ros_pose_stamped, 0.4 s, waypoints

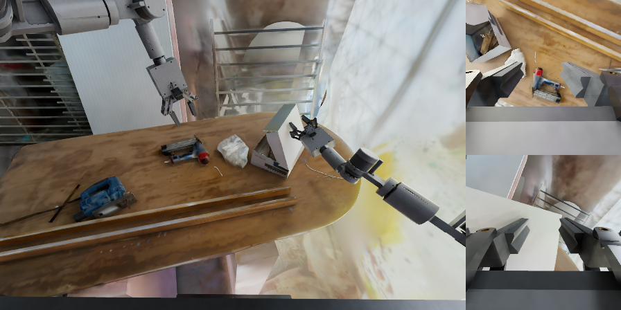R 844 -284 242, 96 25 -10, 27 -86 44, 48. L 725 180 344, -5 -22 -97, -58 80 -15, 61. Base. Camera 105 -1 788, 70 1 -72, 1 -100 0
right_pose: {position: {x: 0.8437, y: -0.2839, z: 0.2420}, orientation: {x: 0.694, y: 0.258, z: 0.669, w: 0.065}}
right_gripper: {position: 0.0482}
left_pose: {position: {x: 0.7248, y: 0.1798, z: 0.3440}, orientation: {x: 0.301, y: -0.947, z: 0.099, w: 0.058}}
left_gripper: {position: 0.0605}
base: {forward: 0.0000, left: 0.0000, turn_left: 0.000}

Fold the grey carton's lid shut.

right_pose: {position: {x: 0.8723, y: -0.2751, z: 0.1992}, orientation: {x: 0.743, y: 0.243, z: 0.614, w: 0.105}}
right_gripper: {position: 0.0509}
left_pose: {position: {x: 0.7249, y: 0.1796, z: 0.3440}, orientation: {x: 0.296, y: -0.948, z: 0.097, w: 0.061}}
left_gripper: {position: 0.0614}
base: {forward: 0.0000, left: 0.0000, turn_left: -0.003}
